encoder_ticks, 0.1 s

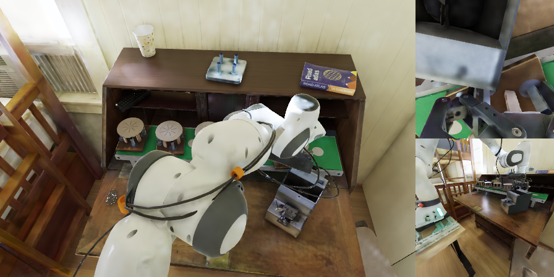R joints -38 36 -7 -92 9 136 -18, 536 -495 103, 12 -7 -99, 50 87 0, 87. Camera -18 -202 947, 64 -1 -77, -6 -100 -4
1621,2456,1971,1001,2150,3592,1838,87

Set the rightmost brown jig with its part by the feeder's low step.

1621,2452,1972,1000,2150,3584,1839,69
